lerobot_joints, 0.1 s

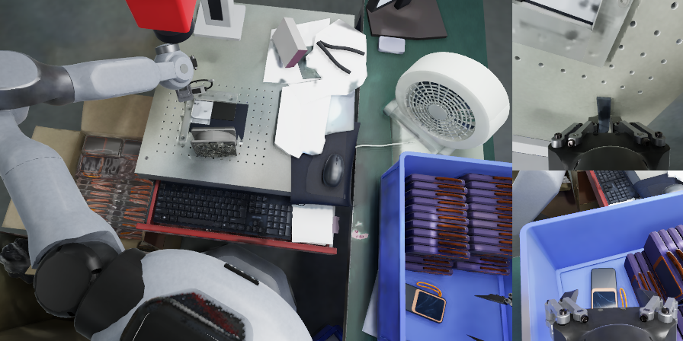R joints -66 -29 -6 84 59 42 -79, 264 -490 147, -6 57 -82, 99 10 0, 86. L joints 142 30 -79 -88 38 4 47, 592 492 11, 48 38 -79, -65 76 -2, 17. Camera 128 -16 937, 26 13 -96, 46 -89 0
{"right_j1.pos": -65.8, "right_j2.pos": -28.5, "right_j3.pos": -6.0, "right_j4.pos": 83.5, "right_j5.pos": 58.9, "right_j6.pos": 42.4, "right_j7.pos": -79.2, "right_grip.pos": 96, "left_j1.pos": 141.9, "left_j2.pos": 29.6, "left_j3.pos": -79.4, "left_j4.pos": -88.1, "left_j5.pos": 38.1, "left_j6.pos": 4.4, "left_j7.pos": 47.3, "left_grip.pos": 19}

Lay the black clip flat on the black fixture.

{"right_j1.pos": -61.8, "right_j2.pos": -31.0, "right_j3.pos": -6.3, "right_j4.pos": 83.8, "right_j5.pos": 62.7, "right_j6.pos": 41.2, "right_j7.pos": -84.7, "right_grip.pos": 97, "left_j1.pos": 141.9, "left_j2.pos": 29.6, "left_j3.pos": -79.4, "left_j4.pos": -88.1, "left_j5.pos": 38.1, "left_j6.pos": 4.4, "left_j7.pos": 47.3, "left_grip.pos": 0}
